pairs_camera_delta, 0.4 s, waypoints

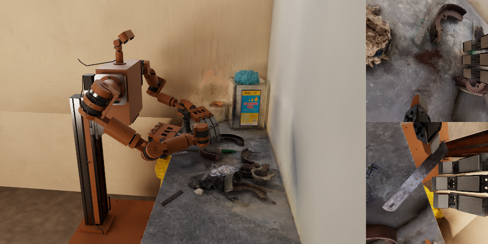R -118 185 1853, 19 89 41, 7 41 -91, 21, tips -136 -55 128, -133 -94 126, -95 -107 119, -73 -132 106. L 94 89 2150, -7 85 52, 94 23 -24, 114, tips -131 42 141, -206 170 112, -182 201 109, -153 225 98. Camera 871, 0 -94 -34

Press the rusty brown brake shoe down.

R: position x=+0 y=-6 z=-2 rotation rx=+0.3 ry=+0.2 rz=+0.3 grip=-1 thumb thumb_x=+0 thumb_y=+0 thumb_z=+0 index index_x=+0 index_y=+0 index_z=+0 ring ring_x=+0 ring_y=+0 ring_z=+0 | L: position x=+0 y=+3 z=+1 rotation rx=+0.0 ry=+0.1 rz=-0.1 grip=-1 index index_x=+0 index_y=+0 index_z=+0 middle middle_x=+0 middle_y=+0 middle_z=+0 ring ring_x=+0 ring_y=+0 ring_z=+0
